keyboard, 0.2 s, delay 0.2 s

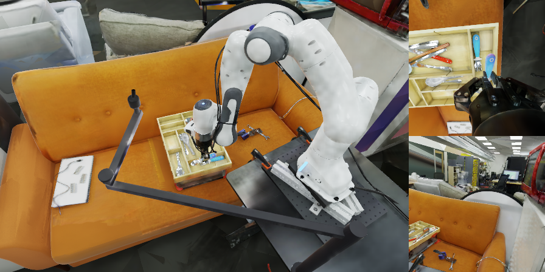R -2 1055 708, 0 100 -6, 23 -6 -97, 18. Camera 1265, 0 78 63, 100 0 0

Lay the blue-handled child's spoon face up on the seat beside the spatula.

> d24 w19 e6 x18
